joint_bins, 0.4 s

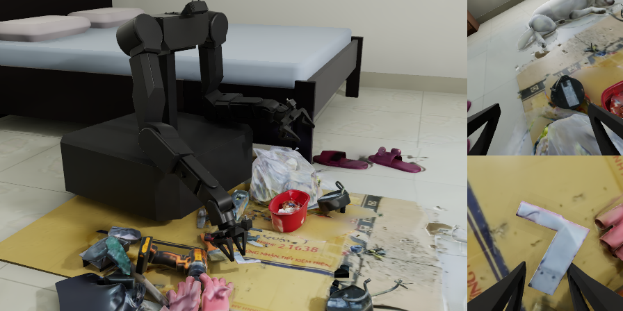R joints -25 13 4 -38 -16 -2 36, 504 -350 51, 46 -10 -88, -19 -98 1, 46. L joints -5 -12 -6 105 -7 -3 -33, 435 228 285, 92 0 -40, -14 -94 -32, 99. Camera 1288 -1537 898, -52 78 -34, 83 56 0

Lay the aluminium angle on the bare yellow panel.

121 128 128 149 128 131 114 101 128 128 128 128 128 128 128 253
